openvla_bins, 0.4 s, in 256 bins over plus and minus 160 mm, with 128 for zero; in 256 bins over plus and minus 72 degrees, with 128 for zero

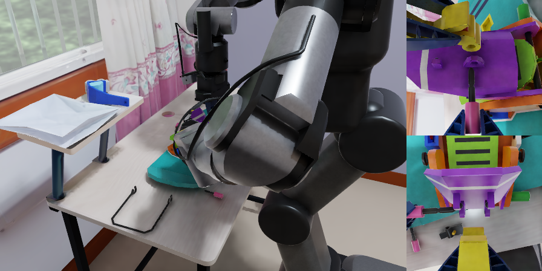R 37 -43 973, 5 89 45, 62 -38 69, 20. L -25 11 958, -4 -12 99, 45 89 12, 12. Camera 601, 0 -87 -50

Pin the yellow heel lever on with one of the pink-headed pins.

127 128 130 129 127 128 0 128 128 128 128 128 128 0
